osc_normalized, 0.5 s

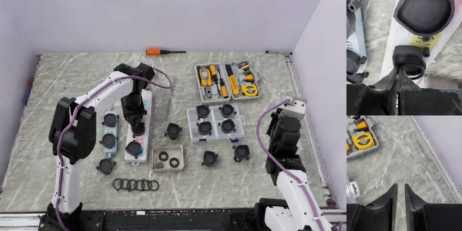R 304 -380 164, 88 -37 -29, -37 -93 7, 11. L 341 121 72, 7 12 -99, 22 -97 -11, 2. Camera -160 -4 976, 51 -2 -86, -1 -100 1

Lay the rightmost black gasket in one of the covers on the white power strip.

[0.000, 0.000, 0.000, 0.000, 0.000, 0.000, 0.78, -0.003, 0.017, -0.044, 0.020, 0.033, -0.006, 1.00]
